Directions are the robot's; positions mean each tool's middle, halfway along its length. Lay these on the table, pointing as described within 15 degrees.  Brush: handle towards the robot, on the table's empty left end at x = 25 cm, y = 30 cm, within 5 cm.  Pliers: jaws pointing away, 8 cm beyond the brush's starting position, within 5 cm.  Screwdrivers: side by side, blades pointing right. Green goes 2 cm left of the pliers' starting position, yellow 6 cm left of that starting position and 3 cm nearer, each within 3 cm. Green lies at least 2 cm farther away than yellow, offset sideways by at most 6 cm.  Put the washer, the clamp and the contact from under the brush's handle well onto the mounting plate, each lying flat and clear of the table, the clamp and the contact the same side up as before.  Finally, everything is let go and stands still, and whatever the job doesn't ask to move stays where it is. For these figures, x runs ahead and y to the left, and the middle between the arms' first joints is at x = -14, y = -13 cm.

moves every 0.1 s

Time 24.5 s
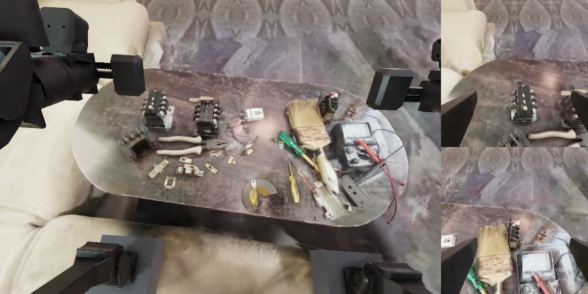C564 R583583322503562578600500497086 L443578331504562578600505491087

R503497500500502503460 L500500500500498497460
R506494500500504505460 L500499500500496495460
R507492499500504505469 L500500500500495494474
R506493499501504505491 L500499500500496494500
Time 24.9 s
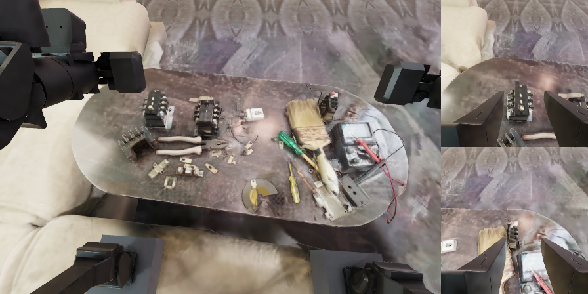C564 R586581322503563578600505492037 L443578331504563578600498496042

R505494500501503505508 L500499500500497495507
R505495500500503504500 L500499500500497496500
R504495500500502503500 L500498500500497496500
R504496500500502503500 L500499500500497497500
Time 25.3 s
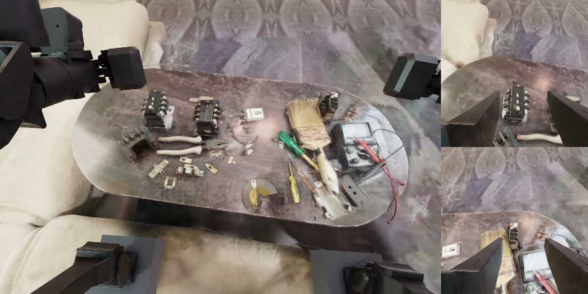C564 R587579322503563578599510488039 L443578331504563578600493501043

R504496500500502503500 L500499500500498497500
R503495500500503503500 L500498500501498497500
R503496500500502502500 L500498500501498497500
R503496500501502502500 L500499500500498497500
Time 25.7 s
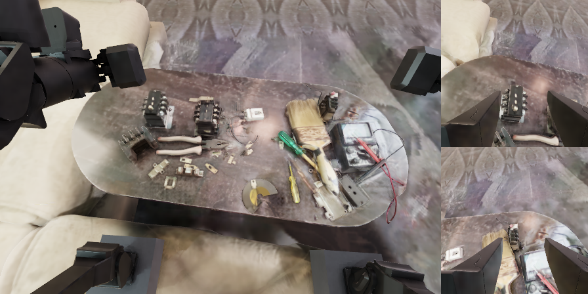C564 R589578322503563578598514485039 L443578331504563578599489504043

R503496500501502503500 L500499500500498497500
R503496500500502503500 L499498500500498497500
R503496500500502503500 L499499500500498497500
R503497500500502502500 L500499500500498497500
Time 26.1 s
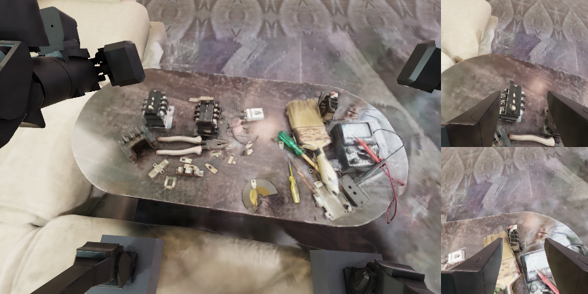C564 R590576322503563578597518482039 L443578331504563578599485507043

R503496500501502502500 L500499500500497497500
R503496500500502503500 L500499500501497497500
R503496500500502503500 L500499500501498497500
R502498500501515520500 L500499500500494491500
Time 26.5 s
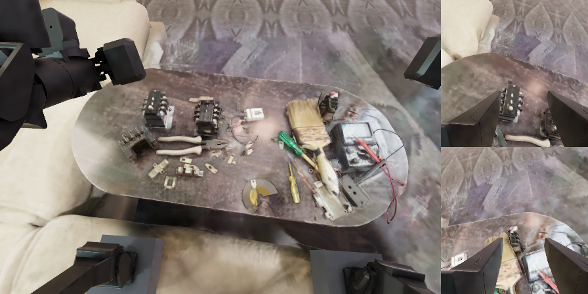C564 R591575322503562578594524477039 L443578331504562578597480511043

R500499500502528536500 L500498500499490485500
R500500500502534544500 L500498500499487483500
R500500500502533542500 L500499500500487483500
R500499500501519525500 L500498500500492490500
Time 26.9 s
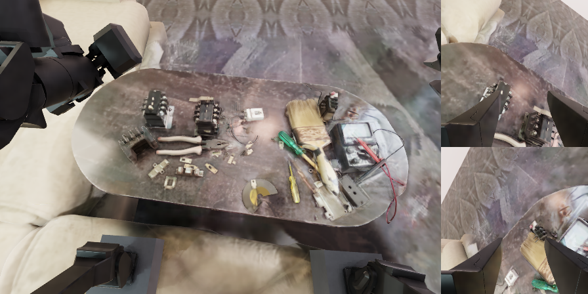C564 R590575322504562578551566445039 L444578331505563578588461526043

R500500500500506508500 L499498500500497496500
L499498500
hold
hold
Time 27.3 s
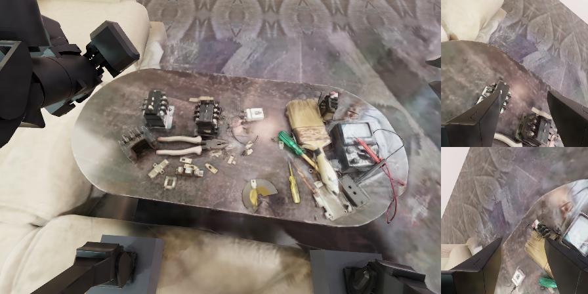C564 R590575322505562578548567444039 L443578331504563578587459528043

hold
L504499502
L512501507499502499500
L524503515497505497500
L537506521495506496500
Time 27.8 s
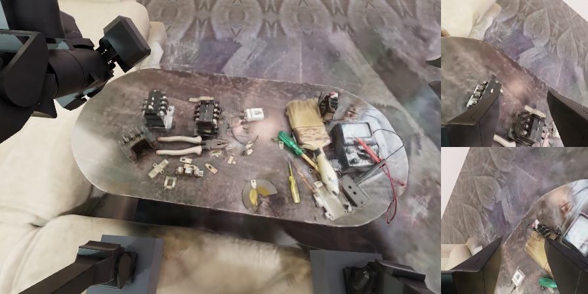C564 R590575322505562578548567444039 L450579335509564576587458525043

L552510524493507495500
L565513525491508494500
L576519523490509495500
L588526517489510496500
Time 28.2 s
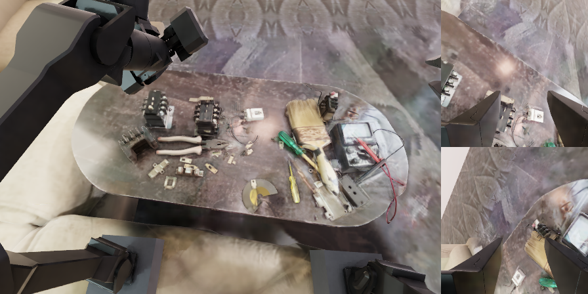C564 R590575322504562578548567444039 L473584343521571567587455521043

L597533509488510497500
L603539499488510497500
L604545487488510498500
L603549476489510500500
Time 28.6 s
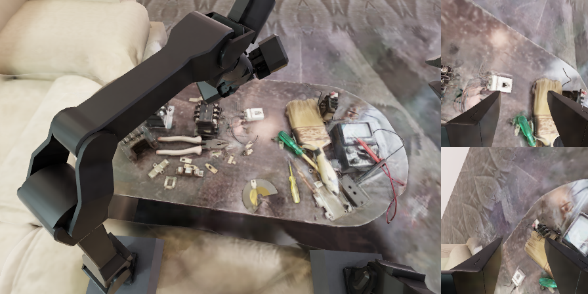C564 R590575322504562578548567444039 L519602342533581548588456515043

L598551465490509501500
L588551457491508502500
L576549453492507503500
L562546453493506503500
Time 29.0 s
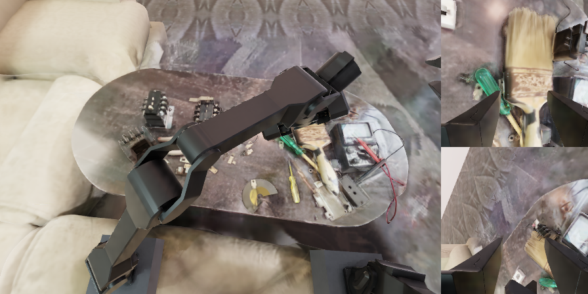C564 R590575322504562578548567444039 L553623325534588534591461510043

L548538458495505502500
L533528468497503501500
L519516482498501501500
L507506494
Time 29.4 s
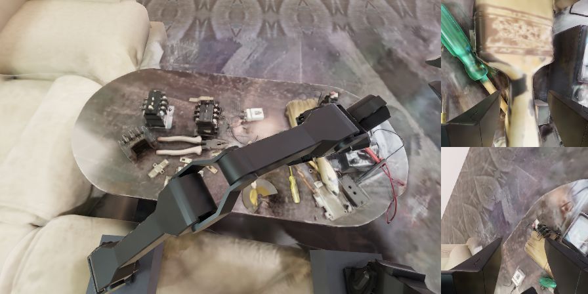C564 R590575322504562578548567444039 L564633313533590529593463508043

hold
hold
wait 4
L502504500
L503507500
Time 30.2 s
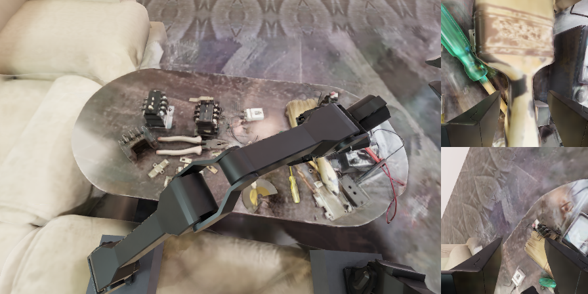C564 R589575322504562578548567444039 L565634314533590529593463509043

L504508501501501500500
L503508502
L502506501
L502505501
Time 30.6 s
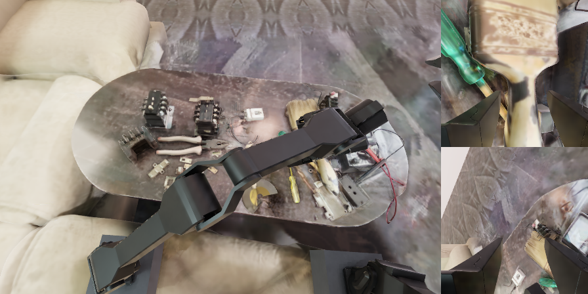C564 R589575322504562578548567444039 L566637314533590529593463508043

L502505501
L502505503
L502504502
L502504502
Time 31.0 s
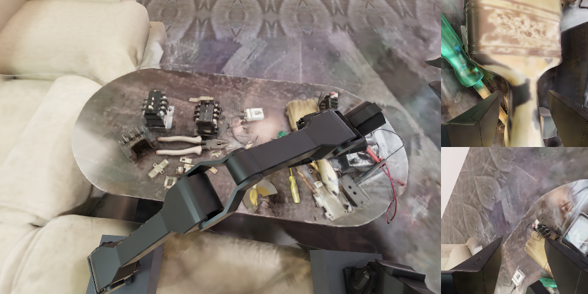C564 R589575322504562578548567444039 L566639314533590529593463508043

L502504501
L502503501
L502503502
L502504502
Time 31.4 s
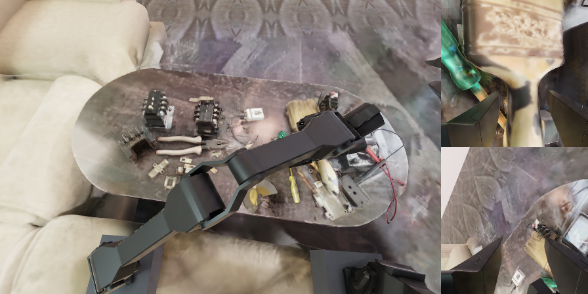C564 R589575322504562578548567444039 L567641315533590529593463508043

L502505502
L502504501
L502503502
L502503502
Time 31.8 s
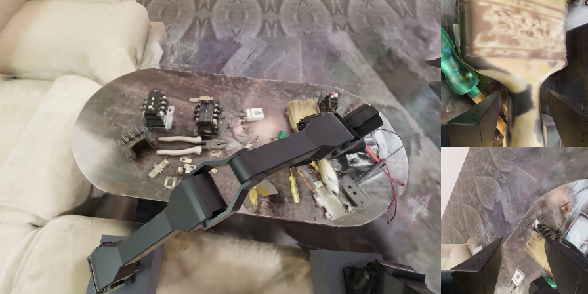C564 R589575322504562578548567444039 L568643316533590529593463508043

L501503502
hold
hold
L501500500500500500472
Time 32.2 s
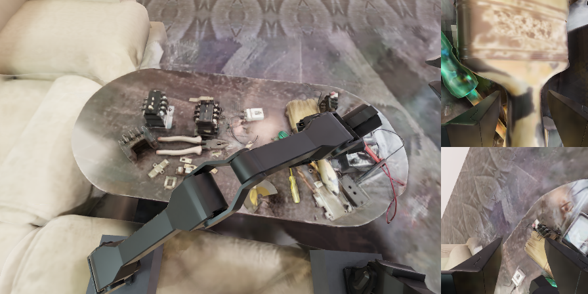C564 R589575322504562578548567444039 L568643316533590529593463508043

L501500500500500500472
L500500500500500500483
L500500500500500500485
L500501499500500500486
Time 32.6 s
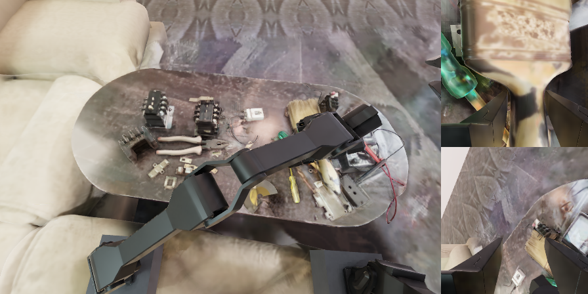C564 R589575322504562578548567444039 L568643316533590529593463508030

L500500500500500500486
hold
L500493499498499498490
L499487499497497496490
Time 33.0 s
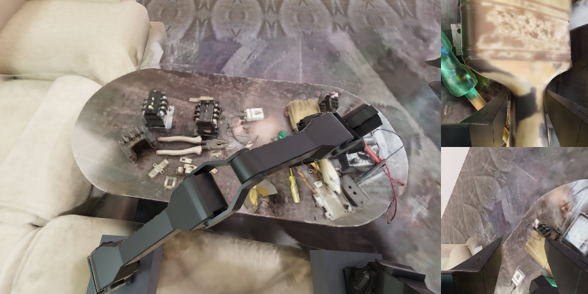C564 R589575322504562578548567444039 L568642316534590528592462509030

L497482498497497496490
L496482497497496496490
L489479492497498499490
L482477488497499503490
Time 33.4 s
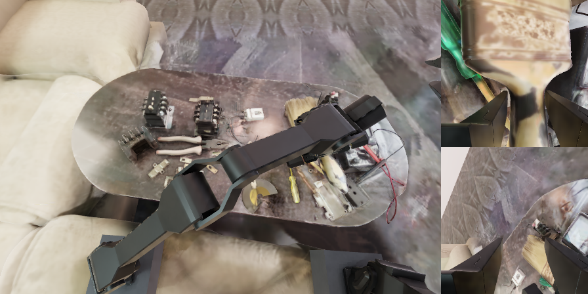C564 R589575322504562578548567444039 L565634313536590525590460515030

L474476490498503504490
L471474494499507503490
L466476500500511501490
L463475504501514500490
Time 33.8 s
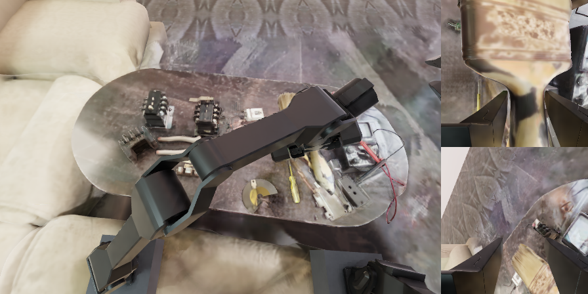C564 R589575322504562578548567444039 L553624312535591520593463505030

L471482504501512500490
L481486503501508500490
L492494500500503500490
L497498500
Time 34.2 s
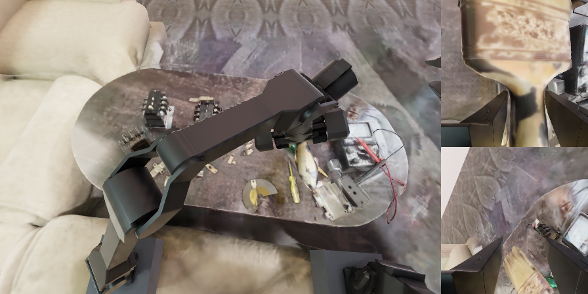C564 R589575322504562578548567444039 L546620313537591517593463496030

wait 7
L497500503
L489499511500500501490
L476498523501500502490
L462496533501501503490
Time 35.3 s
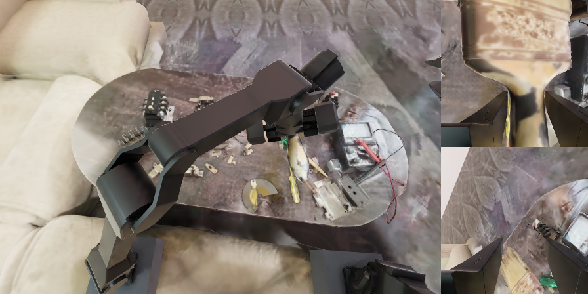C564 R589575322504562578548567444039 L540619319535592517593465496030

L450496539501501504490
L439495543501501505490
L428495543500500505490
L419494541500501504490
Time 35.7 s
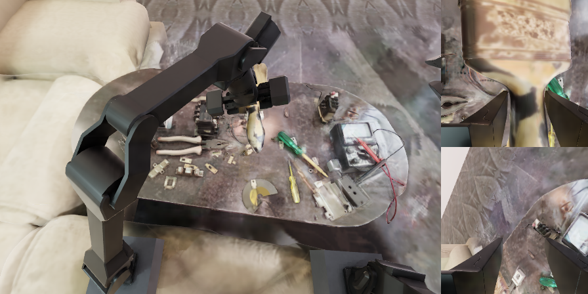C564 R589575322504562578548567444039 L514617336530594517595470495030

L412493535500501503490
L407493529500501503490
L404492520
L403492510500501502490
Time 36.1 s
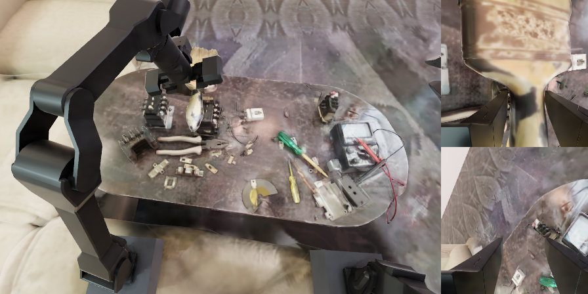C564 R589575322504562578548567444039 L481614346528595517596473495030

L406491502
L411491494
L418491487501501499490
L426491482502501499490
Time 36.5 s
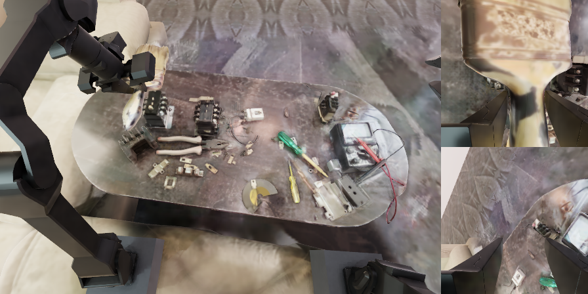C564 R589575322504562578548567444039 L440610343529594518596472494030

L435492479503500499490
L445493477
L454493478503500499490
L465495481
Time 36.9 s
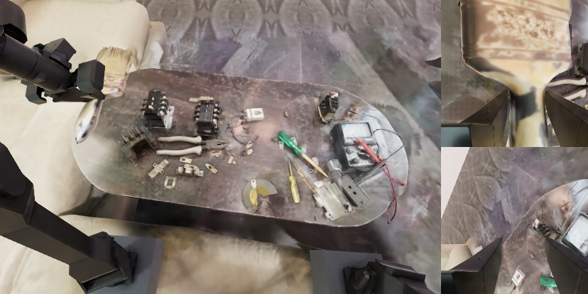C564 R589575322504562578548567444039 L421607335530593521596471493030

L476496486502500499490
L486498491
L495499496
hold
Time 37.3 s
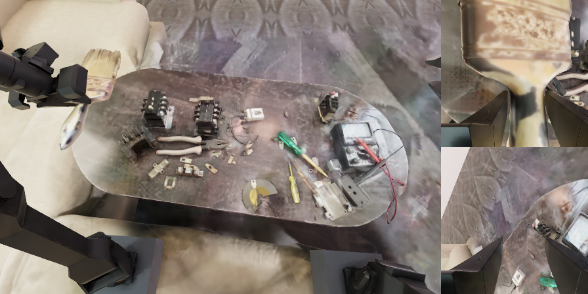C564 R590575322504562578548567444039 L414606331531593522595470493030

hold
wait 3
L498508502
L492527507
L485551509
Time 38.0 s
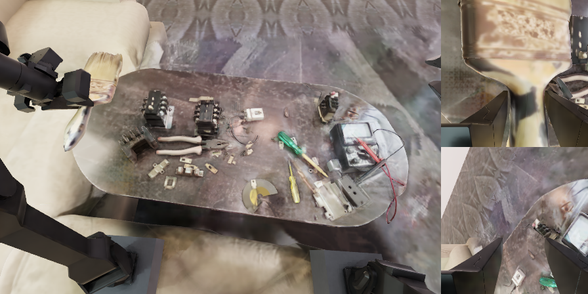C564 R590575322504562578548567444039 L412613333531592522595470493030

L482568507
L484571501
L489561496
L494540495
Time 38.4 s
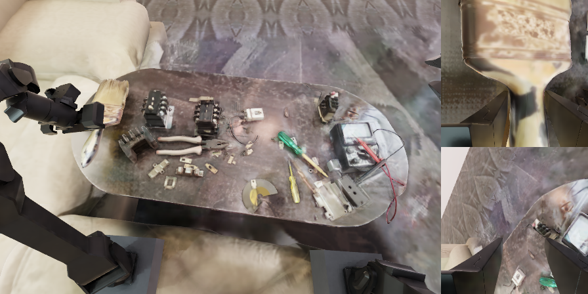C564 R589575322504562578548567444039 L407639332531592522595470493030

L498516498
L500503501
hold
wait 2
L500502500
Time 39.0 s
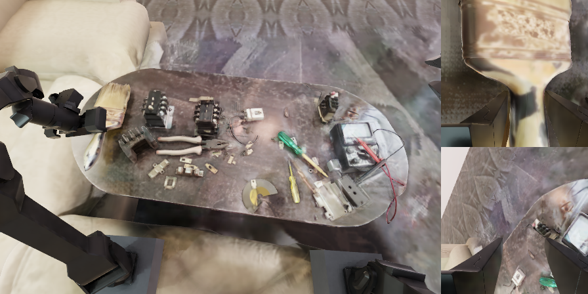C564 R589575322504562578548567444039 L407641332531592522595470493030

L499505500
L500507500
L500507500
L500504500
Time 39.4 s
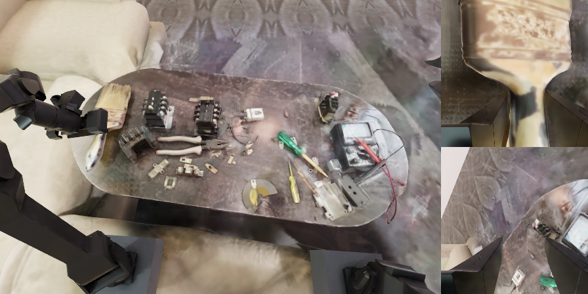C564 R589575322504562578548567444039 L407643332531592523595470493030

L500502500
L500501500500500500516
L500501499500500500516
L500500499500500500513
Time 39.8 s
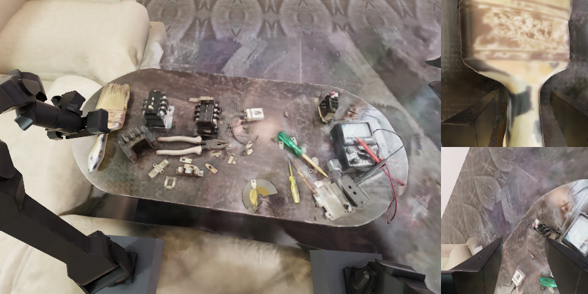C564 R589575322504562578548567444039 L407643332531592523595470493047

L499498499
L497492497
L495484496
L491474493
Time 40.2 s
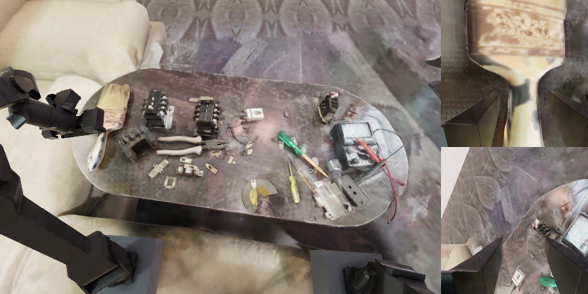C564 R589575322504562578548567444039 L405639331531592523595470493045

L489467491
L489464490
L490466491
L492475493
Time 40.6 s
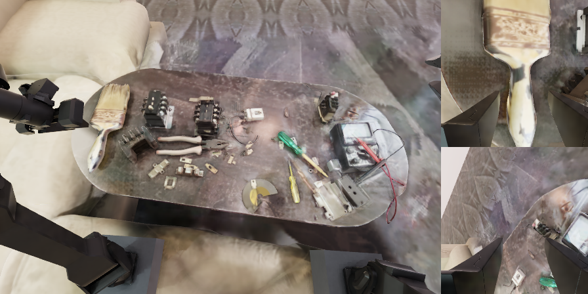C564 R589575322504562578548567444039 L401626327531592523595470493045

L494483495
L498492498
L499497500
hold
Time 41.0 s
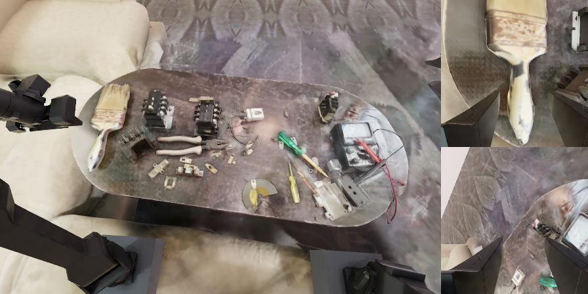C564 R589575322504562578548567444039 L400623326531592523595470493045

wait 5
R498500501
R493502505498500503500
R486505510497500507500
R479508516495501510500
